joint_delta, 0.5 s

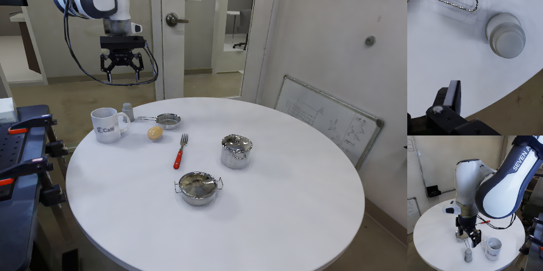R joints 41 28 -5 -129 7 157 -52, 438 313 155, 0 1 -100, -99 13 0, 87. Camera 321 -595 464, 39 76 -52, 90 -42 5

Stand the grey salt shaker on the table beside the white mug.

R506485494491490490513501
